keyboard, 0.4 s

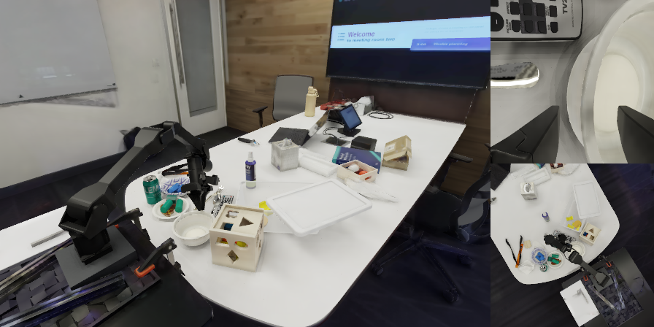R -182 568 771, 16 80 -58, -17 -55 -82, 30. Camera 638, -1 45 90, 100 2 0

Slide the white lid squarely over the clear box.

> d19 r44 s3 i11 e1 l5 z32
